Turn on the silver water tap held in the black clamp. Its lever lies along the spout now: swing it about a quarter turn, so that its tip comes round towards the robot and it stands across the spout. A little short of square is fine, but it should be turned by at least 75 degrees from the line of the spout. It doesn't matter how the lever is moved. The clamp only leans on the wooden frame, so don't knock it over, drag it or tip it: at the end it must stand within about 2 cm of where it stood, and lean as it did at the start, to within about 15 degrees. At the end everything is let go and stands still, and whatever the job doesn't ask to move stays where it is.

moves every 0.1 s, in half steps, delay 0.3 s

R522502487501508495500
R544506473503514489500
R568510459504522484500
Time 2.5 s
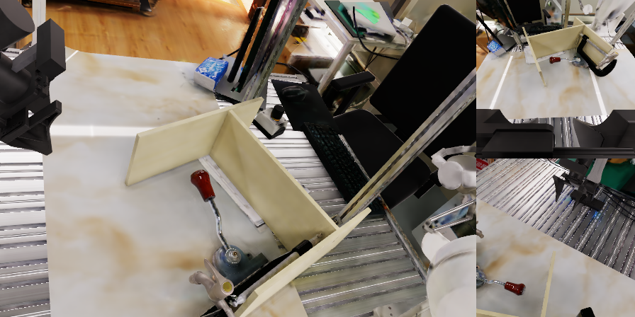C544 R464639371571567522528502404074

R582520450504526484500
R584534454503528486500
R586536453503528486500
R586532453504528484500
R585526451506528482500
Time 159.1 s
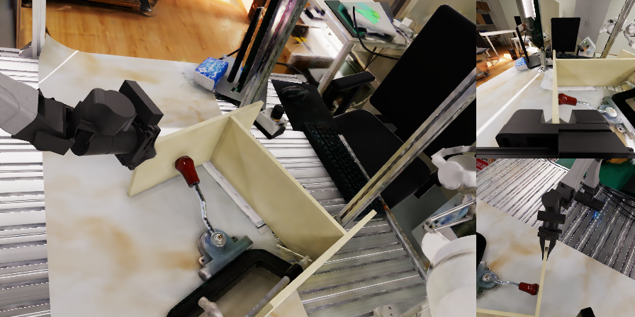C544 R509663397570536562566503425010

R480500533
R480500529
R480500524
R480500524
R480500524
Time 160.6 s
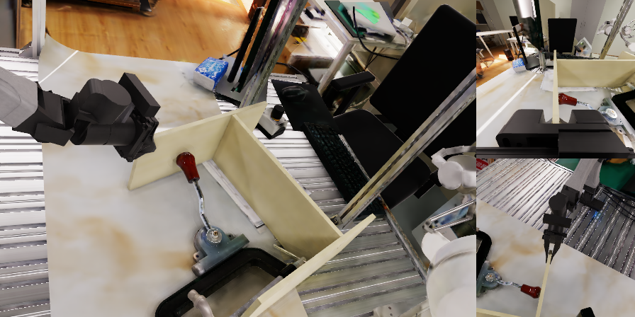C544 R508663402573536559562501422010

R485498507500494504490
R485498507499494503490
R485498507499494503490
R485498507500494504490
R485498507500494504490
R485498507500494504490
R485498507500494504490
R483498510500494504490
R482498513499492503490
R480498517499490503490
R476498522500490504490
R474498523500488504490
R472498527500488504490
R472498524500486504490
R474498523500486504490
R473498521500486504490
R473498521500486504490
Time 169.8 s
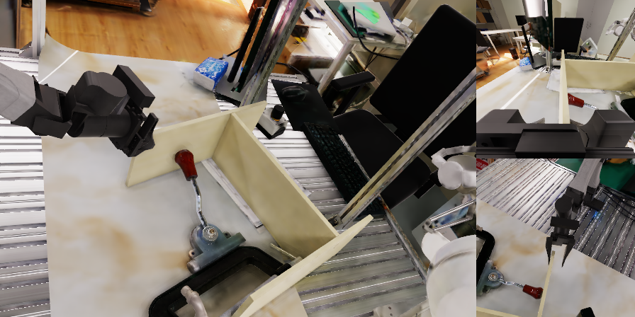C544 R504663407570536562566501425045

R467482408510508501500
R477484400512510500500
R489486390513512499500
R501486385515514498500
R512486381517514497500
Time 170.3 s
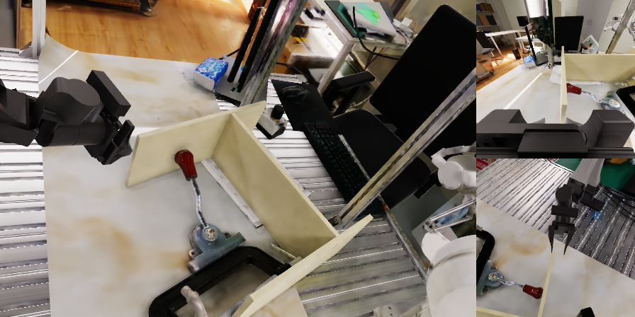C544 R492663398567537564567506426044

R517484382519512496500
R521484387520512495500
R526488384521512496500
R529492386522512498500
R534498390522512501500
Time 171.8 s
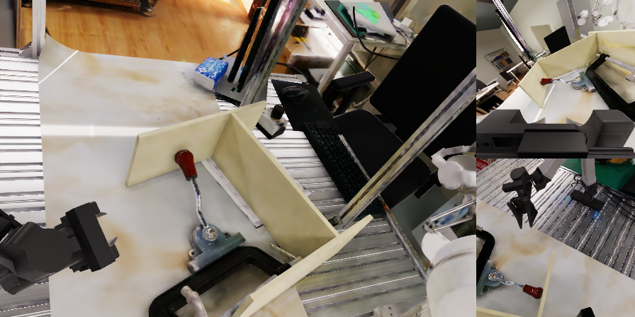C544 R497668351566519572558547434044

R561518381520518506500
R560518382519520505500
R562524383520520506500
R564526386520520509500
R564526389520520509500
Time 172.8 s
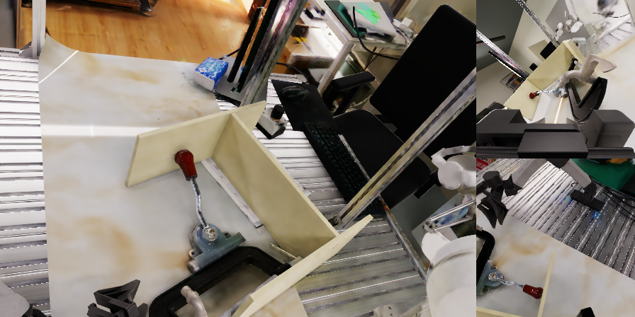C544 R517676327568508573547571448044

R526526423508520505500
R522522424505520504500
R523520425505518504500
R524520424504518502500
R523522425505520504500
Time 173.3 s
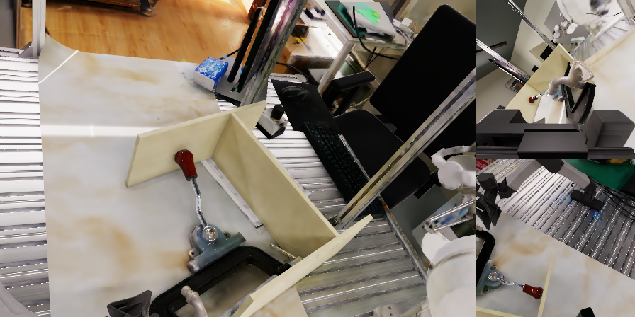C544 R522677324568506573545576452044

R519528428506520506500
R517528427506520506500
R513526429502520503500
R508522432501520502500
R506520433501518502500
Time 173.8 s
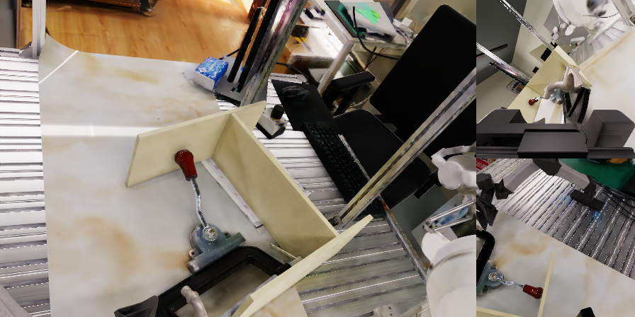C544 R526677322568505573544577454044

R507520435500518500500
R507520435498518501500
R506518440498518501500
R506514459498514501500
R507506484498508501500
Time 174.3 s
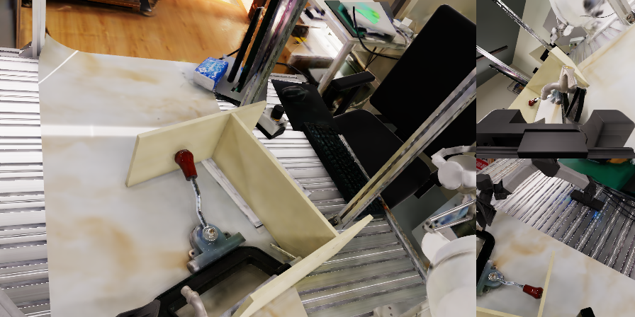C544 R526678320569505572542578455044

R508502505
R506500510
R504500511
R502498511
R501500509
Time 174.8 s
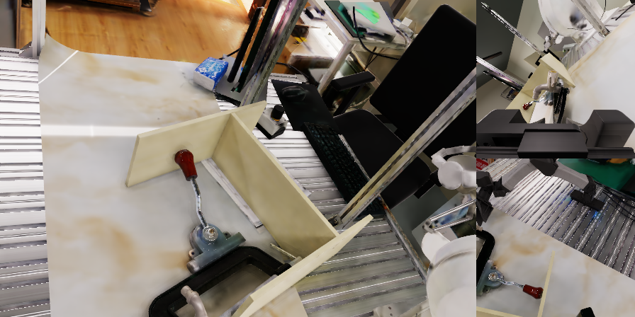C544 R526681311575506566537579451044

hold
hold
hold
hold
R505504492501500497500
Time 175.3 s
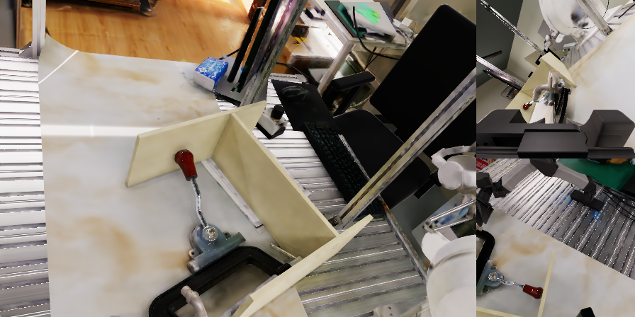C544 R527681313574506567538578451044

R513510487500502496500
R521512488496502493500
R524512493496502493500
R529506506497502495500
R534502517
R530500522
R527502526
R522506522
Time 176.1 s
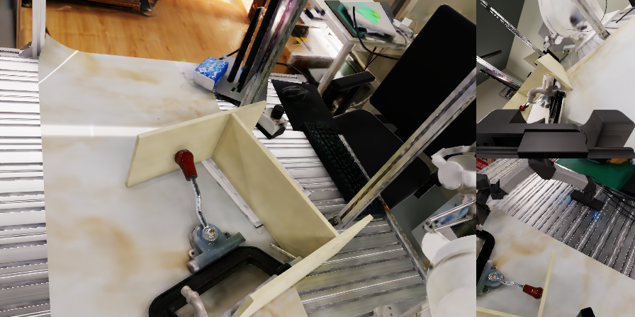C544 R531683311575505566540576449044

R518508515
R516510511
R511508507505502504500
R512506509
R512506512
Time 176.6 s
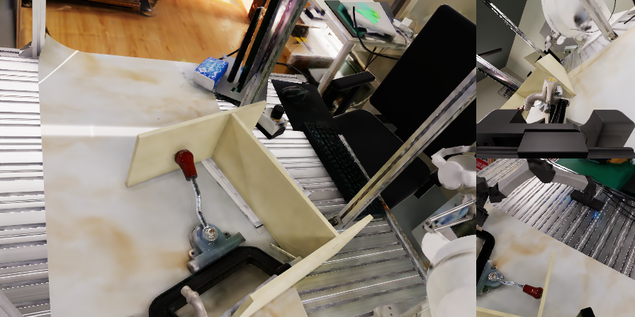C544 R536682316575504566542574448044

R513504513
R509504511
R505504509
R502504503
R501506502
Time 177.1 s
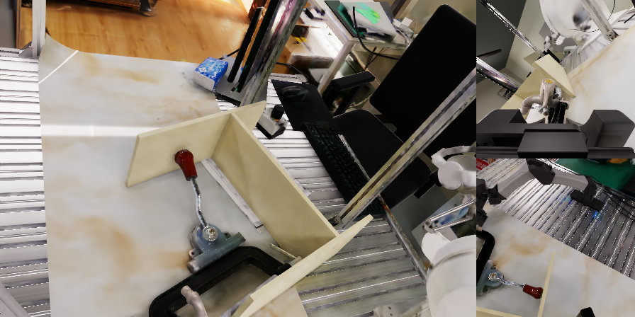C544 R538682317575504566541575448044

R501506502
R501506502
R501504502
hold
hold
hold
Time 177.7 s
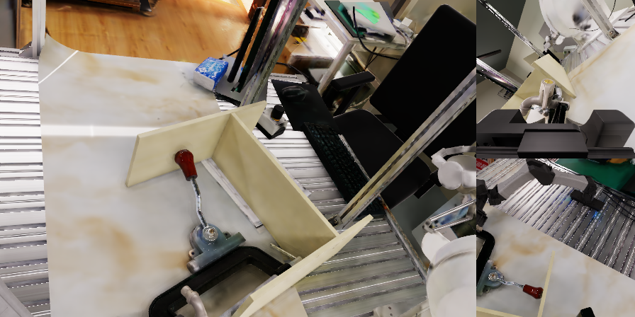C544 R538683318575504566540576449044

hold
hold
hold
R500502500504500502460
R500502500507500508460
R501504497514500512470
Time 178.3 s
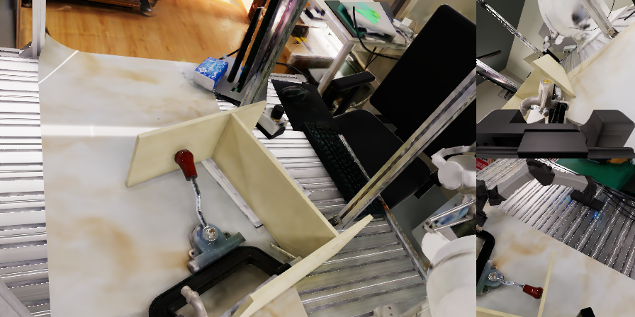C544 R538683318575504566540576449044

R500502500514498512480
R500502500515498510481
R500504500514500508481
R499504498509500504482
R499502498
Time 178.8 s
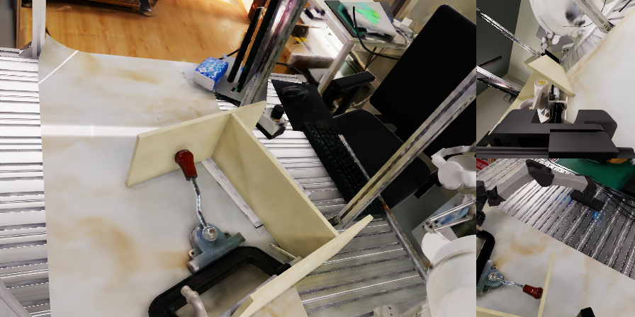C544 R539683318575505566534583456019

R497492502494500494490
R496482505488502488490
R492474510479502480490
R488466512470500474490
R488460514463498466490
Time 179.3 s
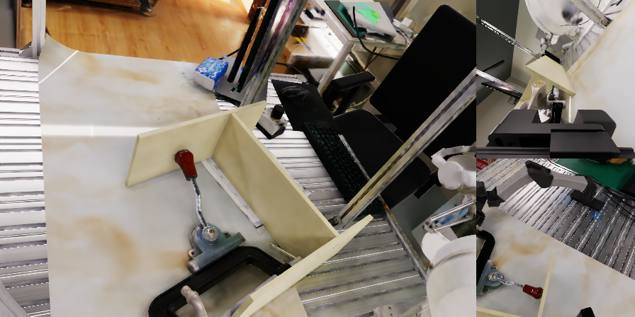C544 R539683318575504566531586460018

R489456516457494460490
R489454516453492456490
R490452515450490453490
R494454513456490454490
R496458512462490460490
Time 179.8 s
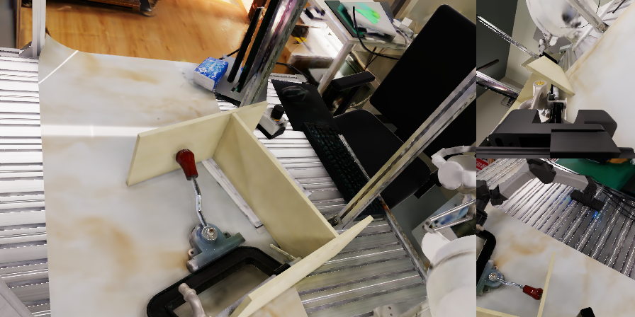C544 R537683319578507562531583453018

R497462511466490462490
R498464508467490464490
R498464508469490465490
R498464508469490465490
R498466508470490466490
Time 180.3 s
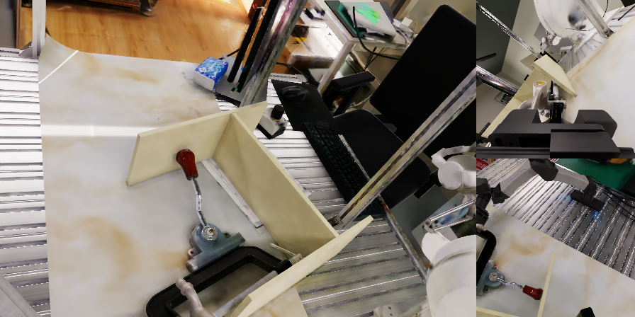C544 R536681319578507562535578447018

R500470507474490469490
R500474504479490473490
R501478502483492480490
R501482502489494486490
R500486500492498491490
